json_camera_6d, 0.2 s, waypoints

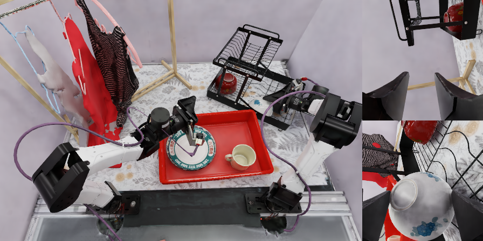R 395 -89 938, -76 -40 51, 41 32 86, 91. L 46 -64 759, 80 -44 42, -14 54 83, 39. Camera 850, -3 -52 -86
{"right": {"position": [0.395, -0.089, 0.938], "rotation": [0.504, -0.860, 0.078, 0.408, 0.317, 0.856], "gripper": 0.091}, "left": {"position": [0.046, -0.064, 0.759], "rotation": [0.590, 0.716, -0.372, -0.137, 0.543, 0.829], "gripper": 0.039}}

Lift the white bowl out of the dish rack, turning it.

{"right": {"position": [0.393, -0.087, 0.928], "rotation": [0.533, -0.840, 0.103, 0.390, 0.352, 0.851], "gripper": 0.091}, "left": {"position": [0.046, -0.064, 0.759], "rotation": [0.591, 0.716, -0.372, -0.135, 0.542, 0.830], "gripper": 0.040}}
